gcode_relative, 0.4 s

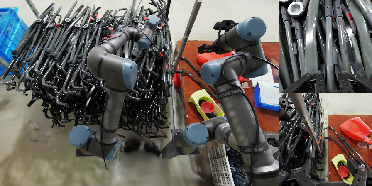R 372 -370 626, 49 -2 -87, -2 -100 1, 88. L 729 -58 325, 33 10 -94, -38 -90 -23, 29. Camera -181 7 1240, 46 -2 -89, -1 -100 1

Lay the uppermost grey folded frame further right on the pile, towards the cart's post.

T2 G91 G1 X0.3 Y-0.4 Z-0.1 A0.2 B0.3 C0.0 S0.0
